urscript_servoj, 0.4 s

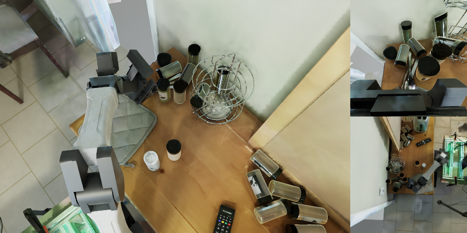R joints 56 122 102 -36 39 49, 354 384 30, 77 2 -64, -5 -99 -9, 49. Camera 171 -14 732, 26 32 -91, 77 -64 -1
servoj([0.9834, 2.1333, 1.7868, -0.6231, 0.6855, 0.8543])
rq_move(85)

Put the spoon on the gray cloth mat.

servoj([0.9811, 2.1417, 1.7439, -0.5926, 0.6871, 0.8502])
rq_move(83)
